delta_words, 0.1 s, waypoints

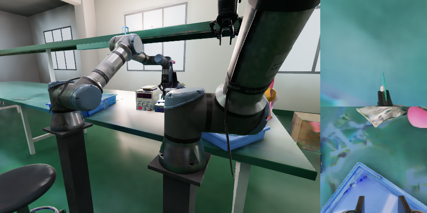R 296 -115 740, 21 88 42, 88 1 -47, 40. L 39 225 1306, -8 96 -26, 96 0 -28, 2. Camera 302, 0 25 97, 100 0 0

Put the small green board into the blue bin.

R right 0 tipaway 0 open 1 L right 2 up 4 away 5 tipaway 0 close 2
